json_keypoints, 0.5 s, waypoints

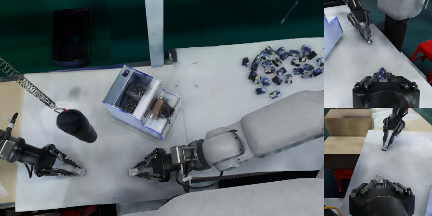R 191 93 16, -4 76 -64, 100 5 0, 18. L 214 261 15, -33 -69 -64, -90 43 0, 17. Camera 121 23 879, 28 -3 -96, -12 -99 0
{"right": {"points": [196.0, 1.5, 93.7, 172.3, 92.3, 16.5, 210.1, 94.2, 16.4]}, "left": {"points": [254.0, 344.2, 92.0, 197.7, 269.3, 14.8, 230.9, 253.3, 14.9]}}

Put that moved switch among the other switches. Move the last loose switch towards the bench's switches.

{"right": {"points": [208.3, -37.4, 118.6, 193.5, 53.7, 41.3, 213.5, 54.7, 41.2]}, "left": {"points": [254.0, 344.2, 91.9, 205.3, 265.6, 14.7, 223.3, 257.0, 14.7]}}
